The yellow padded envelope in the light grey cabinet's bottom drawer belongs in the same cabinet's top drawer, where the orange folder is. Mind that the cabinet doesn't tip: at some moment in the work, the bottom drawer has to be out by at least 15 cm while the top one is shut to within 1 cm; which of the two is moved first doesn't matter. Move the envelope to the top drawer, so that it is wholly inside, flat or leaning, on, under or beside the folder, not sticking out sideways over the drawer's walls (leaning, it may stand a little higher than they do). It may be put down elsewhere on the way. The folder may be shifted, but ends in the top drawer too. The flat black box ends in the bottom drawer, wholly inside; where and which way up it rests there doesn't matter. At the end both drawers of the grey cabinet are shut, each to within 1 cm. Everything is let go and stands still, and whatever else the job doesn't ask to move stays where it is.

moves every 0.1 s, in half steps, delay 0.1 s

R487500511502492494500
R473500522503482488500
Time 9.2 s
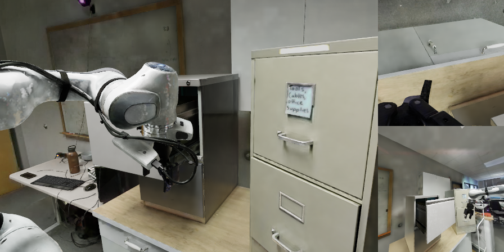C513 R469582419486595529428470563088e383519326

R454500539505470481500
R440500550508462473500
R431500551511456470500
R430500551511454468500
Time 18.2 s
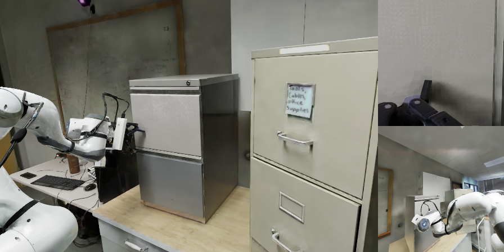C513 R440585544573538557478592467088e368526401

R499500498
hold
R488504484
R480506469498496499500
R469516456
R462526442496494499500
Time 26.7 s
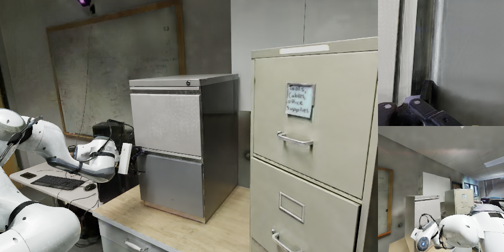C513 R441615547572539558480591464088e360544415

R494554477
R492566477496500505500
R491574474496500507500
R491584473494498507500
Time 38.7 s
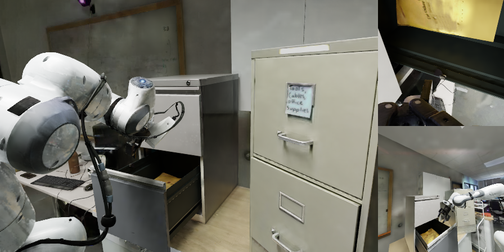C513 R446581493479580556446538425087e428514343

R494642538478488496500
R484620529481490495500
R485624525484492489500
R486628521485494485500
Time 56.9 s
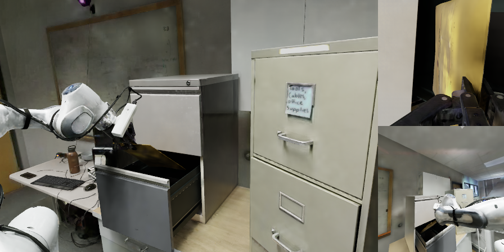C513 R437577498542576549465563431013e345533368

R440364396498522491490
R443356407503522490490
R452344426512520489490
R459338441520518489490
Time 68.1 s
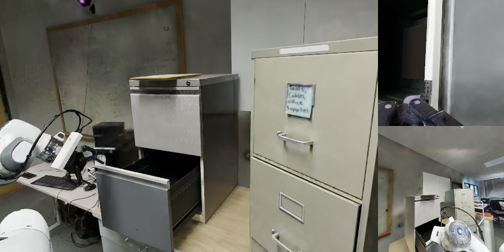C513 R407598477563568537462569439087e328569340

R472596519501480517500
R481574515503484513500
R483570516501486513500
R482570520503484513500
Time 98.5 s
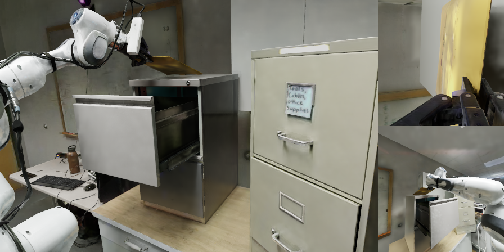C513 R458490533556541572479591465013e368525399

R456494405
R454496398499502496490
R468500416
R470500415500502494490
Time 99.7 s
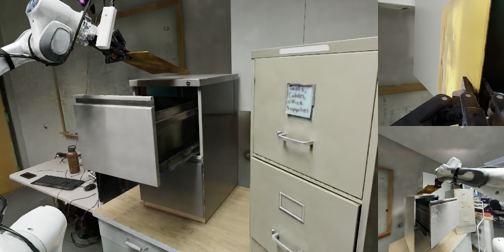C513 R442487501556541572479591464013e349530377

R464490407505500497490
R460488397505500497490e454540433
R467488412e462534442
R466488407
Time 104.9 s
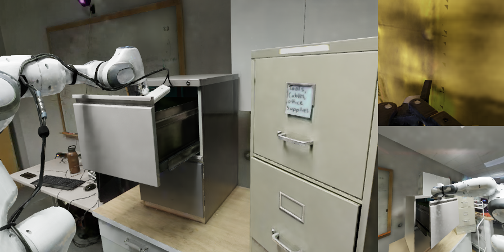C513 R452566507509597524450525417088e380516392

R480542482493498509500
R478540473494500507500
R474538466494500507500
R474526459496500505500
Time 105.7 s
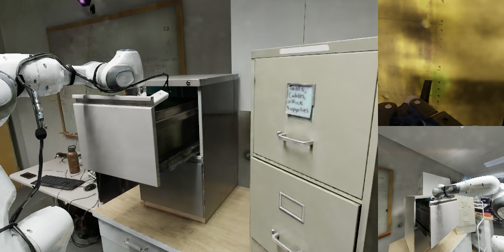C513 R448568502505598521450520416088e380515388

R490382485507500496500
R489390487507500498500
R489402488507500498500
R490440491
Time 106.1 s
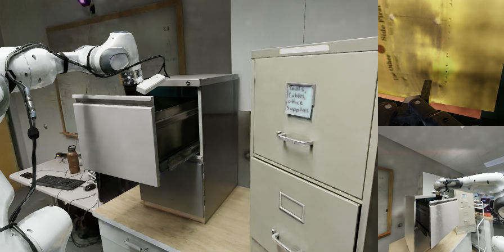C513 R448552501508597525451525417088e379515386

R490470493
R490492493
R490500493
R491502493
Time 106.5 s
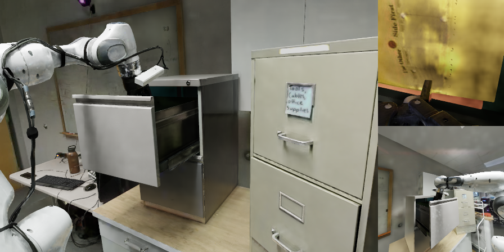C513 R448546500509596527451527417088e379515386

R491500493
R495500496
R497500497
hold
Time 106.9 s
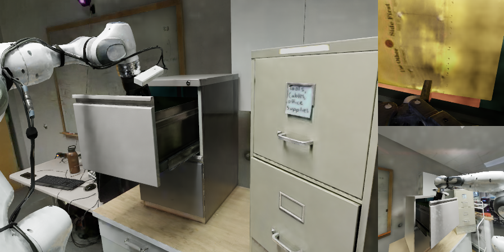C513 R447546500508596526451526417088e379515386

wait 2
R499504502
R499504502
R499504502
hold
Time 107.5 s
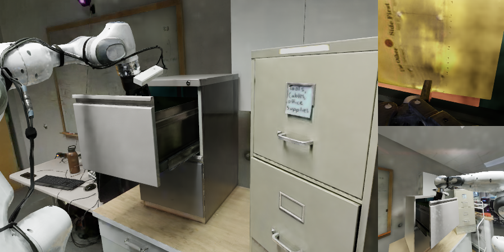C513 R447546499508596526450526417088e378515386

hold
hold
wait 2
R515478490500502494500
R526454480501502490500
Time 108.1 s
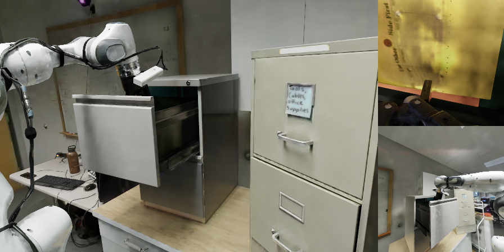C513 R446546499508596526450526417088e378515386

R545422465501506482500
R555396453501506475500
R561380445500506471500
R562374441499504468500
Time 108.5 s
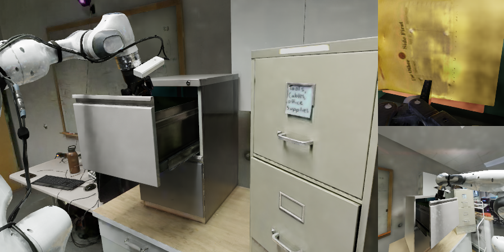C513 R453536495516595528449532420088e377515385

R565374439497506468500
R565376439496506470500
R567376440496506470500
R567376438496506470500
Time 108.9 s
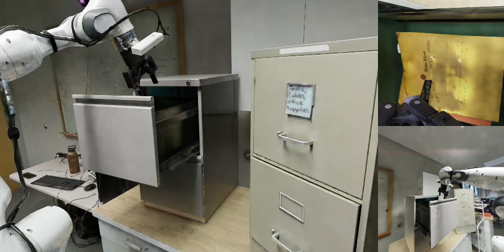C513 R462518487531590529451541423088e376515385

R543398429502506471500
R517420418507504475500
R498442418508502477500
R475470420512500479500
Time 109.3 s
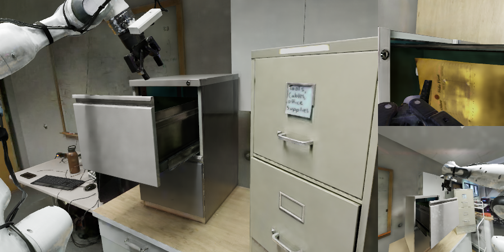C513 R468504476543585530453549427088e374516383

R463490423516500480500
R456506419518500480500
R468510435513500483500
R469512433515500483500
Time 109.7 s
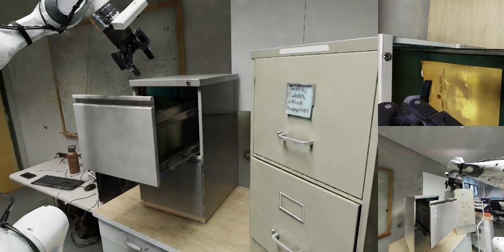C513 R462500465549579536457559431088e361521376

R470512429517500484500
R466512420519500485500
R474510437515498485500
R470514436515498485500
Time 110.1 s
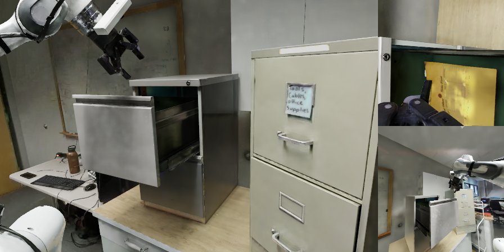C513 R457500455554573542460567437088e349529370

R469520433517498484500e426584469
R465524426519498483500e422596466
R477520442515500485500
R483542451512500487500
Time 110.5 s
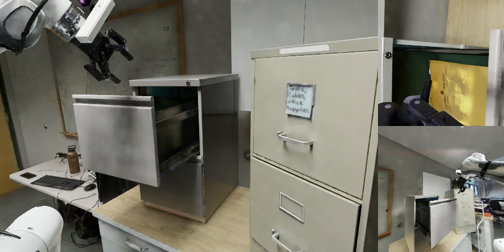C513 R451502446557566549464574443088e339539364

R488564463510500486500
R493580467510500488500
R499592475507500490500
R503598482507500490500
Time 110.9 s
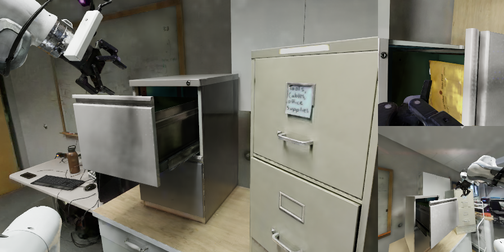C513 R447510440560561552466578448088e332551360

R507602491505500491500
R509578496503500490500
R511578499501500490500
R510580501501500490500
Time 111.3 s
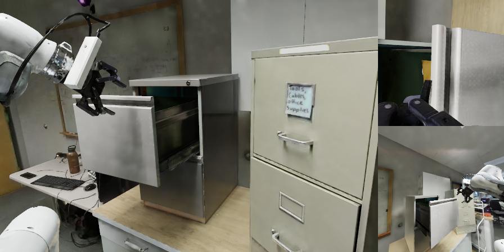C513 R447524439560558555468581450088e327563356

R510592501500500492500e490560454
R510572501500500492500e495542451
R508576502502500492500
R507580506504500495500
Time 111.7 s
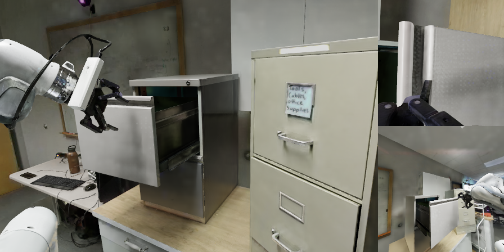C513 R447535438562556555470581451088e325571351

R509568507504502495500
R514552510502504494500e505516462
R518532516502504494500e508496471
R522520525
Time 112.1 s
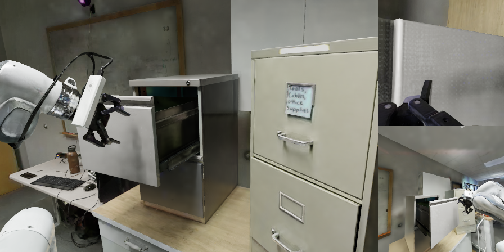C513 R448545439562555556471583452088e325576346

R524512532
R527508537
R531506544500502500500
R534506549
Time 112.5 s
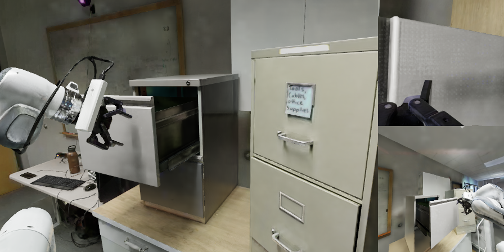C513 R449547442563553557472584453088e326575344

R539504555500500500500e516420517
R543502562e520408526
R546500571500500500500
R500500500
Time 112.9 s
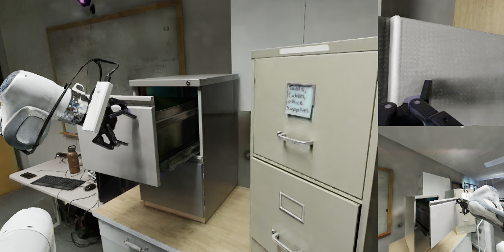C513 R451547445564552557472585454088e326571345

R500500500500500500500
R495498495
R497500497
R499504498
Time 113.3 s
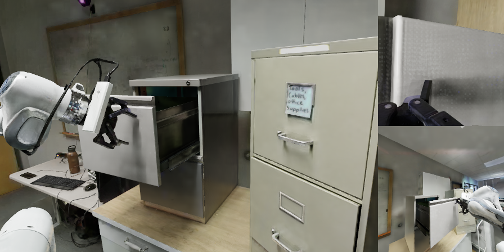C513 R452547446564550558473586456088e326572345

R505504505
R511506513
R519506530
R527504543
R542506564496500501500
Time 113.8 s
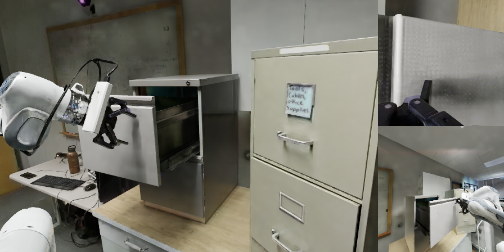C513 R451547446564550558473586456088e326571346

R553504577491500502500e529382552
R564504597491498502500e539362569
R572504612493498502500
R565504601495498503500
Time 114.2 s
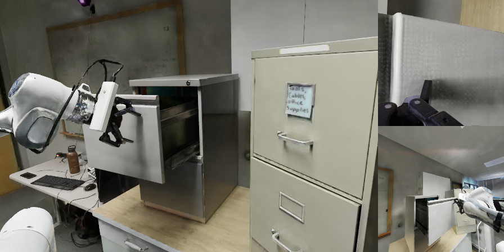C513 R455547452565549558473586456088e328564349

R568504604
R570504607498496501500
R561502594
R564502599500496500500
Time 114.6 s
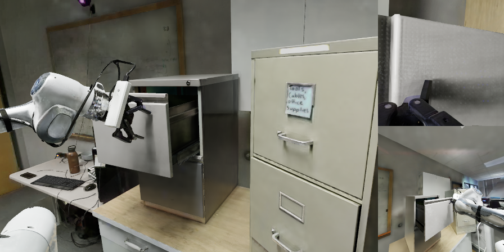C513 R462548463565549557473586457088e331552357

R566502606
R558500595
R561500600500494500500
R565500608501494498500
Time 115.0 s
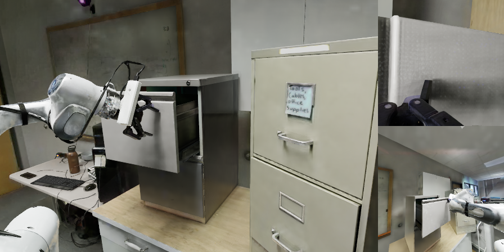C513 R468548472566548557473587458088e337543365

R558500595501494498500
R561500602
R563500607502494499500
R556498597502494499500
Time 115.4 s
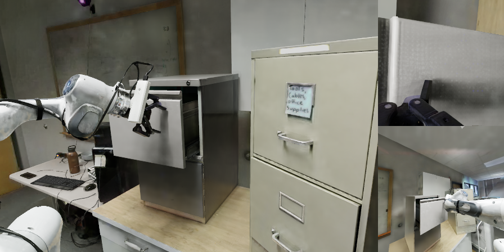C513 R474548482567547558474587458088e343536373

R561498602504494499500
R561498607504492501500
R554496596504492501500
R554496596504492501500
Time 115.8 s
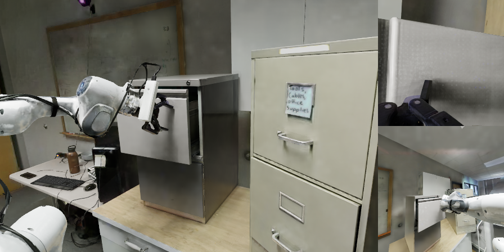C513 R480549492568545558475588460088e350531382

R551496591504492501500
R546494588504492499500
R539492575502492499500
R533492567502492499500
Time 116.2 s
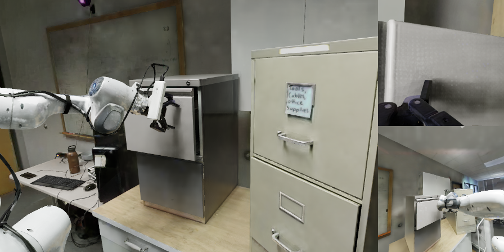C513 R485549500568544558476589461088e357527389

R528492562502492499500e568466523
R524490555502492499500e562468517
R521490550502492501500
R520490547502494501500
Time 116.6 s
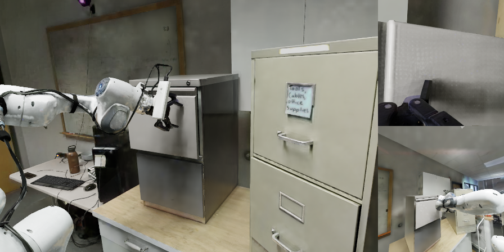C513 R488549505568544559476589461088e361526393

R518490547502494501500
R518490547
R519490545502494501500
R519490545502494501500
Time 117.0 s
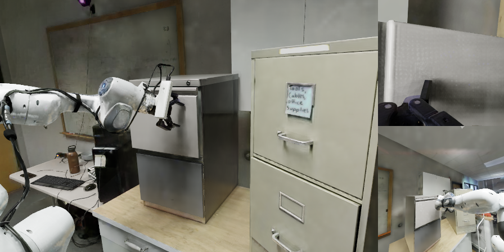C513 R490549507568544559476589461088e363526394

R516490540502494501500
R512490537502494501500
R510490532502494501500
R508490529502494501500
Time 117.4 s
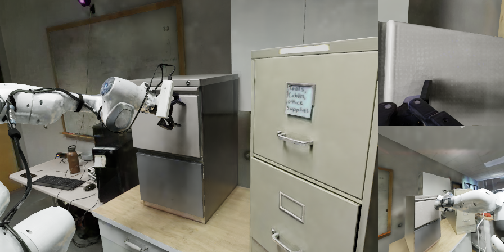C513 R491549509568544559476589461088e365526396

R508490529502494501500
R509490527
R509490527
R509490527
R512490532
R512490537
R516490540
R517490542
R517490542502494501500
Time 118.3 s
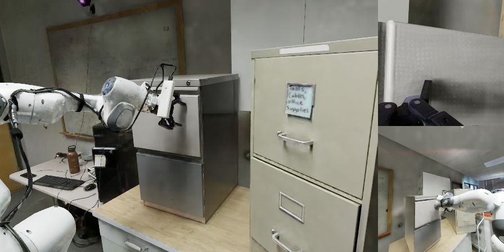C513 R491549510568544559476589461088e365526397

R517490542502494501500
R514490537502494501500
R511490534502494501500
R508490529502494501500
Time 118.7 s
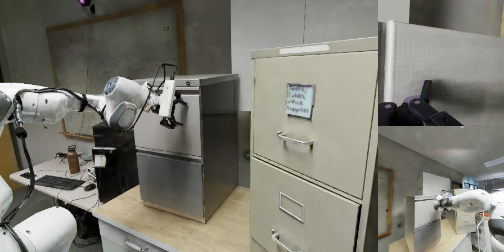C513 R493549512568544559476589461088e367526399

R508490529502494501500
R508490529502494501500
R508490529502494501500
R508490529502494501500
R508490529502494501500
R494488507500494500500
R481486486500492500500
R465484461499492502500
R450488440498492501500
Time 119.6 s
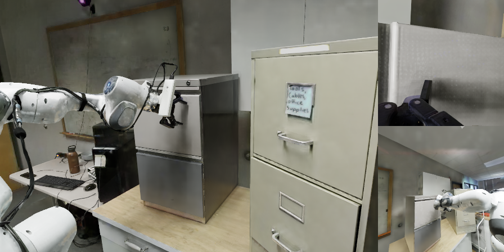C513 R492548511568543560476590462088e366525397

R450498440496492501500
R452506441494492500500e467492426
R458508444494494500500e466500436
R463506448494494500500
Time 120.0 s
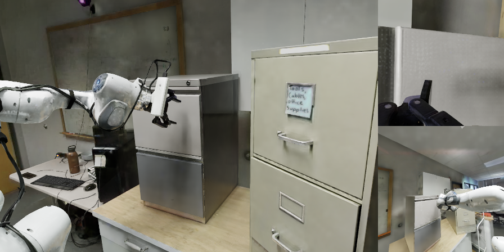C513 R485545502566543562476590463088e361524387

R469504456492494500500
R476504466492496498500
R481504472492496498500
R484504477492496498500
